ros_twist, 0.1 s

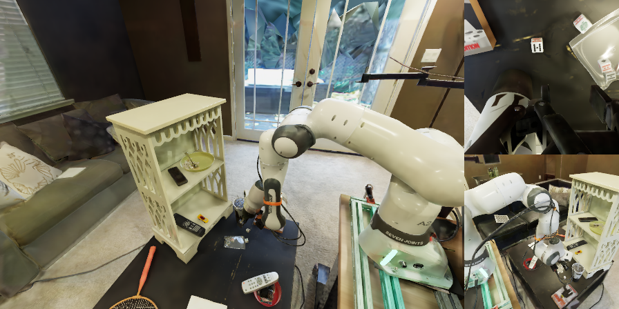R 542 -87 103, 32 -6 -95, 18 98 0, 44. Camera 255 544 967, 40 -76 -52, -89 -44 -4

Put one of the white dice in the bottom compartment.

twist: {linear: {x: -0.038, y: -0.035, z: -0.022}, angular: {x: 0.00, y: 0.00, z: 0.00}}
gripper: {position: 0.044}
